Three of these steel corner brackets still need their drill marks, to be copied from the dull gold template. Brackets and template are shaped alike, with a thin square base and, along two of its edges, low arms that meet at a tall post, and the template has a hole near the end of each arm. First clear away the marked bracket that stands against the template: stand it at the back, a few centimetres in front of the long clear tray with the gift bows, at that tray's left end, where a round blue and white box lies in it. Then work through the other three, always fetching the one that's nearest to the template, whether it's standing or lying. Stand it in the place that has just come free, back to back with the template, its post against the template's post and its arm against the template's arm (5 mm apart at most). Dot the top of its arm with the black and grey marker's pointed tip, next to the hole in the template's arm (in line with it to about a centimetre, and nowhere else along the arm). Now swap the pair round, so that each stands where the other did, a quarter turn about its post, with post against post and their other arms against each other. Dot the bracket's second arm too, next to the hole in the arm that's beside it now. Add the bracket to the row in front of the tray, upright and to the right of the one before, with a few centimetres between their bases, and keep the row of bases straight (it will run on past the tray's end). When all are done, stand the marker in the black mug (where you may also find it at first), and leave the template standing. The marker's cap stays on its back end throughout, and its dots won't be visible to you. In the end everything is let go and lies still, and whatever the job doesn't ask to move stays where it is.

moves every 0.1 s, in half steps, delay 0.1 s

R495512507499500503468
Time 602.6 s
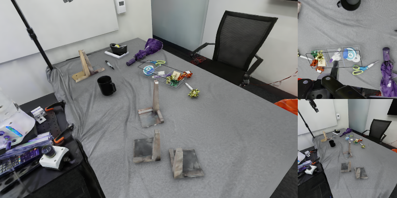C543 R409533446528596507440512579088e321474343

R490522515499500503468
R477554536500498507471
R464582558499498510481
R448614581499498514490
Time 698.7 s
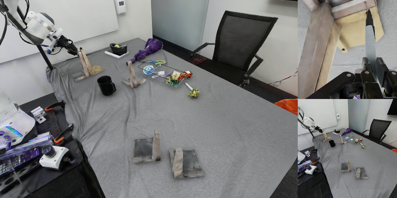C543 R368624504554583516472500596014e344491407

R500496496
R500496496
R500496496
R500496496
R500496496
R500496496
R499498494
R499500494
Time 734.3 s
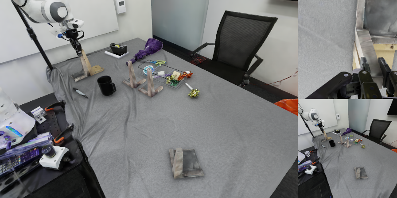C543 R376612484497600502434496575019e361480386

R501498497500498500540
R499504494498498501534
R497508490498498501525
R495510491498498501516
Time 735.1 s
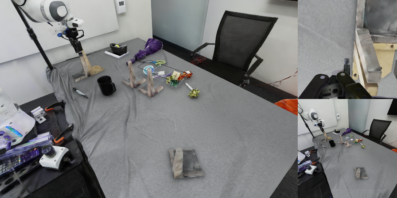C543 R376611484497600502434497575062e361480386

hold
hold
hold
hold
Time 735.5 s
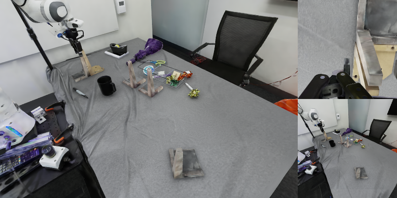C543 R376612483497600502434497575062e361479386

R498486501
R498470501500496500500
R491460484494480494500
R483454466487464489500
R471474443477440484500
R464500426470420476500
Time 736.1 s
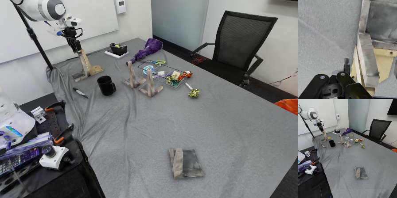C543 R374609480501600496422503563062e359479385

R465532412464408474500
R468556401462404474500
R490572395457404478500
R512580396453406483500
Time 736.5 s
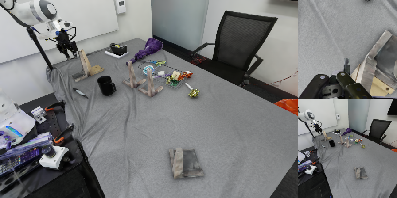C543 R369616467520596482404523517062e357479386

R530586397447408489500
R542588402442412492500
R539588404436414498500
R531588406431416501500
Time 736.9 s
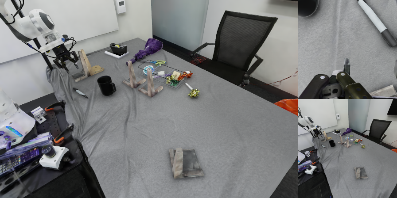C543 R374628451537588470410526465062e359482392

R521590412429420502500
R515592418432426502500
R510588441448444502500
R507584464463462500500
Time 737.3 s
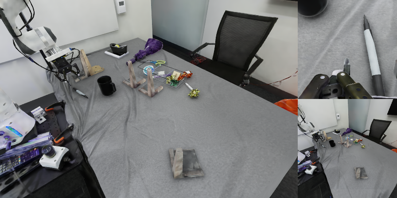C543 R376641437551576459432507427062e364490401

R507564489479480500500
R507548505490490499500
R508530514495496499500
R508520514
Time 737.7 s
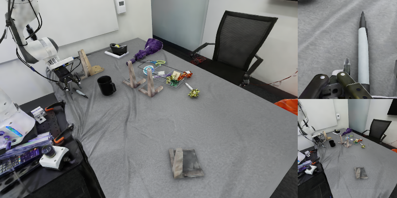C543 R376650434554573457438500421062e367497408

R507510512
R506506510
R506502510
R506500510
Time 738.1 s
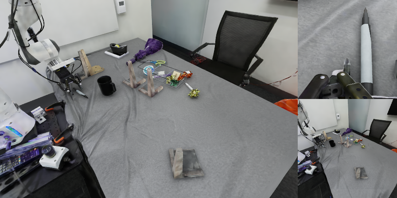C543 R376652434554572457438499421062e367499410

R505500509
R505500509
R504500507
R502500503
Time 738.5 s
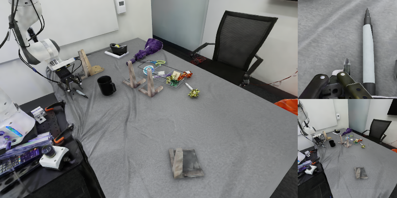C543 R377651435555572457439500421062e367499410

R501500502
hold
hold
hold
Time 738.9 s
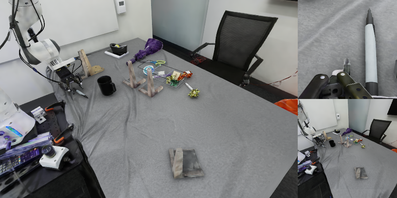C543 R377652436555572457439500421062e367500411

R499500498500502500460
R499500498500502500460
R497500499500502500460
R497500499500502500460
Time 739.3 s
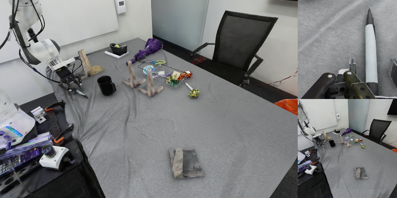C543 R377652436555572457439500421040e367500411

R497500499500502500460
R497500499500502500470
R497500499500502500480
R496500498500502500486
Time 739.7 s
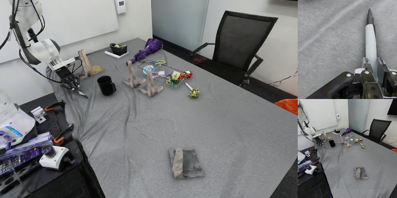C543 R377652436555572457439500421014e366499411

R496500498500500500486
R497500499500500500486
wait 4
R499486503503502501490
R499470505506504499490
R492450530523518491490
R488430555540532486490
R482424584560548477490
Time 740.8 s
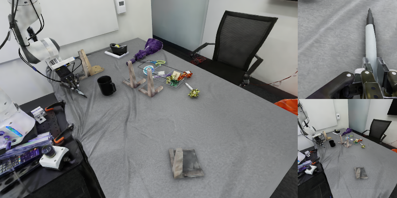C543 R376649438554573457433506426014e365497409

R478428601575558473490
R473434608582564471490
R465442608583568472490
R459442605583572475490
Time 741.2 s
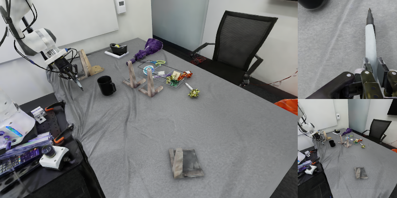C543 R372640454553579469418539458014e360492406

R454440605585574479490
R452436601584574481490
R451432600583574484490
R456430599584576489490
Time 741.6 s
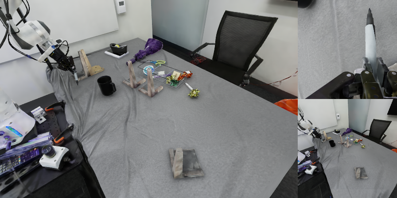C543 R364632469553583483417555509014e355489404

R463430600585576490490
R485434601585578495490
R502440603584578498490
R529450606583576500490
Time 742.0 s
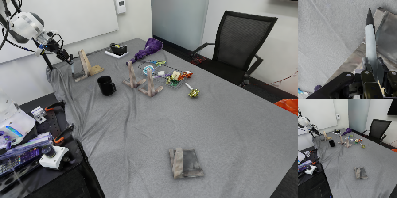C543 R358623484552585497433543561014e351487402

R551456609584576502490
R557472599575566503490
R556484588567558503490
R536508562548538502490
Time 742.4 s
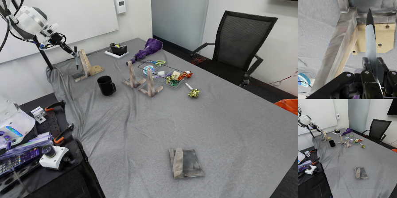C543 R365617498553584510462513592014e351488402

R521530544532524503490
R509538527517510502490
R504538519510504501490
R505528516507500500490
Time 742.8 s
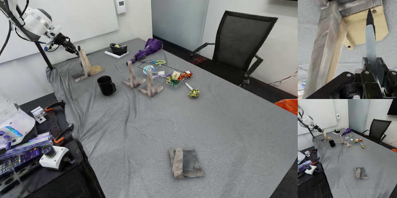C543 R367621502553584513472503596014e352490405

R506520515506498499490
R506512515506496499490
R506506515506496499490
R505504513506496499490
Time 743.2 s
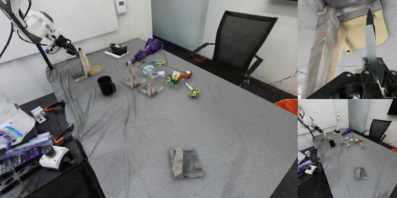C543 R367623502553584513473502596014e352491406

R507502512506498499490
R506502510504498500490
R506502510
R505502509
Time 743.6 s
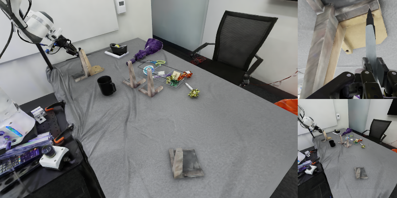C543 R367623503553583514472501596014e352491407

R504502507
R502502503
hold
hold
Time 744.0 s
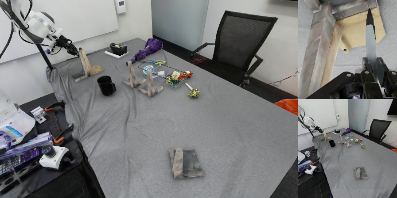C543 R368624504553583515472500596014e352492407

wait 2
R500502500
R501506502
R501510502
R501512502
R501512502
R501512502
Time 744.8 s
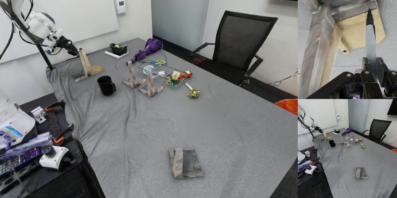C543 R368625504553583515472500596014e352492408

R500500500
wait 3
R500504500
R500506500
R500510500
R500514500
R500516500
R500520500
R500500500
hold
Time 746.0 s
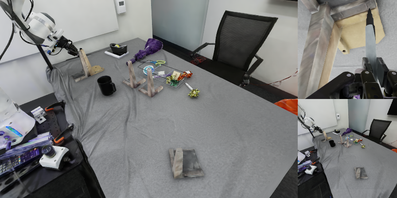C543 R368625504553583516472500596014e352492408

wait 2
R498488497497496499490
R495474491493494500490
R483468471476476498490
R472464447457460497490
R460474419436444493490
R453486395423432491490
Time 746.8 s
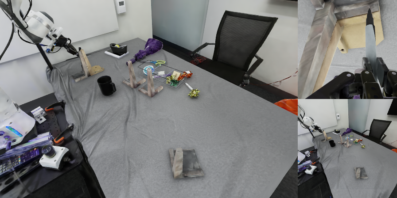C543 R364623502552584512457514589014e352491407

R466502377415426494490
R481514368413422497490
R512522361412422500490
R536524359412422504490
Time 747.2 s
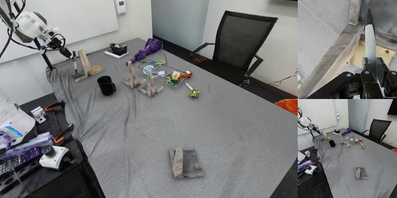C543 R359626488553585498430545555014e351490405

R556524357414424508490
R565524356414424511490
R564522355414424515490
R559520355413424518490
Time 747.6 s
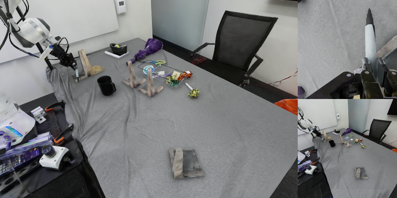C543 R368633470553583483416555503014e355490405

R547518357414426522490
R536518363413426525490
R526522369413426530490
R519528373412428532490
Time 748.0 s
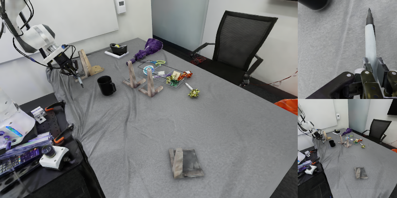C543 R376638452554578469420536452014e359491404

R512538389424438528490
R509546404433448525490
R505544437456466516490
R504542463473478509490
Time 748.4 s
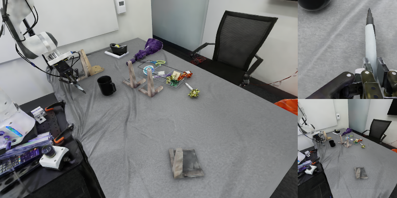C543 R377646438554573458434506425014e363494407

R508530482486488504490
R509520492491492501490
R511508498494496501490
R510500501496496500490
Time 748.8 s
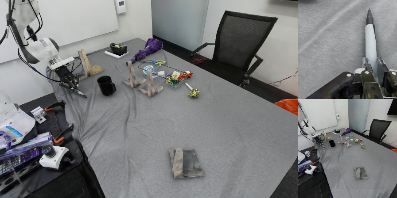C543 R376651436554572457437501423014e365498410

R508494502
R507492500
R509492499496496500490
R508492498496496500490
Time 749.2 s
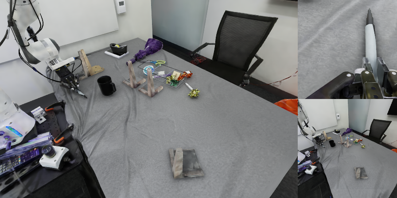C543 R377651436554573457437501423014e365498410

R508492498
R506494499
R503496498
R500496500
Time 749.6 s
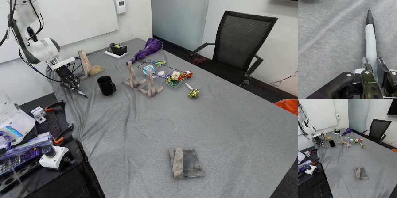C543 R378650436554572456438500422014e365498410

hold
R498498501
R498498501
hold
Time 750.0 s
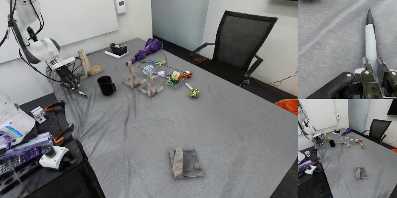C543 R378650436554572456438500422014e365498410

hold
hold
R500498500500500500540
R500498500500500500540
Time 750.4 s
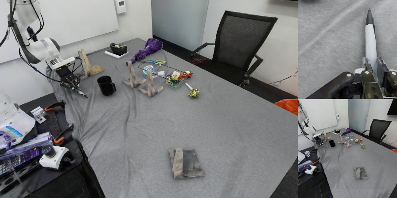C543 R378650436554572456438500422014e366498410

R500498500500500500540
R500498500500500500532
R500498500500500500523
R500498500500500500514
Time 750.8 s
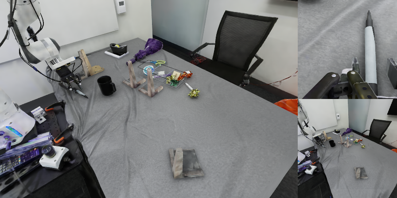C543 R378650436554572456438500422052e365498410

hold
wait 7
R497488499502502499500
R498474501
R497444515515516498500
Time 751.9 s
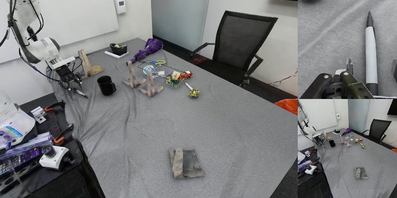C543 R378649437555572457438500422056e365497408

R495420528528530500500
R496408549546550499500
R495406563560566500500
R487414570569576499500
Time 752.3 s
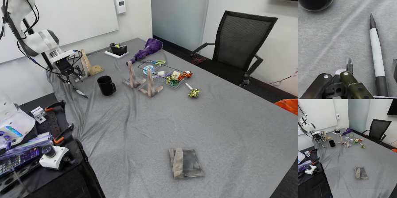C543 R378638445547578460425512435056e363490401

R481422571570582501500
R468426569567588503500
R458428568563590505500
R458426571558594508500
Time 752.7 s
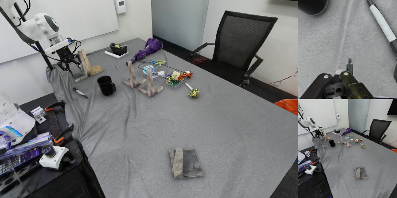C543 R376626457532590471406526476056e359482391

R460424574554596510500
R479424579550598515500
R497424587547598517500
R516434595543598522500
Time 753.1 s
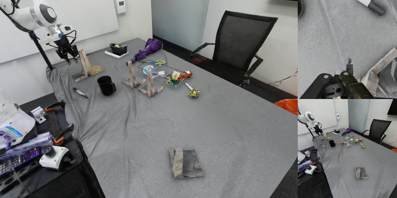C543 R371614468515598484406519527056e356478384

R527446598539598524500
R528482588531584521500
R525512576525572520500
R513540555516550516500
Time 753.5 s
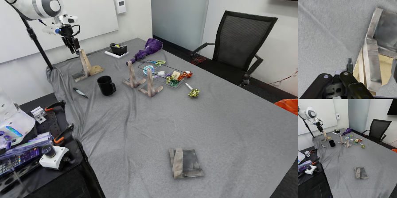C543 R376606480503600498423503564056e356477382

R504558539510534513500
R500550528505522509500
R500534523503516505500
R502520520502512503500
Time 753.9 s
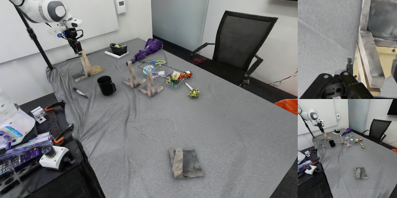C543 R376612482498600501430498572056e360479385

R504512519503510501500
R504510519503510501500
R503510517503510501500
R504510514501506502500
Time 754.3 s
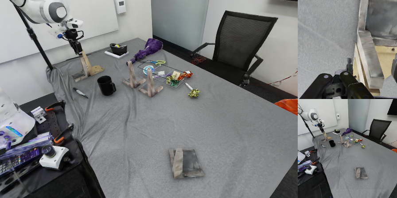C543 R376612483498600502432497574056e361480386

R502510511
R501506506
R499504503
hold
